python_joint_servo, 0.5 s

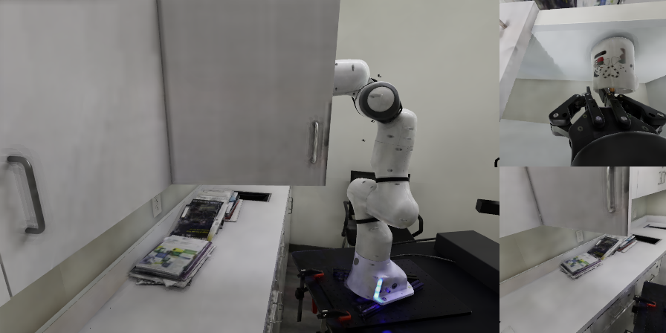R joints 8 -7 -33 -103 -13 151 4, 627 -330 655, 70 -40 -60, 45 89 -7, 26. Camera 566 758 745, -16 -95 -28, -99 17 0
arm.servo_j([0.135, -0.126, -0.579, -1.796, -0.219, 2.630, 0.071])
arm.gripper.move(0.026)

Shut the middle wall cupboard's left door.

arm.servo_j([0.032, -0.548, -0.378, -2.057, -0.489, 2.440, 0.253])
